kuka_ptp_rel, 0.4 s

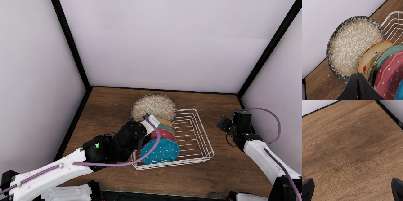R joints -1 73 44 -11 12 21, 370 -349 153, 74 -23 -63, -40 -90 -14, 88. L joints -62 58 64 -36 -38 11, 232 98 324, 87 -29 -40, -46 -74 -48, 0. Camera -130 61 859, 67 2 -74, 6 -100 2

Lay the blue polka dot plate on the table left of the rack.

L: PTP_REL {A1 -6.33, A2 0.76, A3 -1.91, A4 -5.01, A5 -3.52, A6 -3.05}
L: GRIP(44.1)
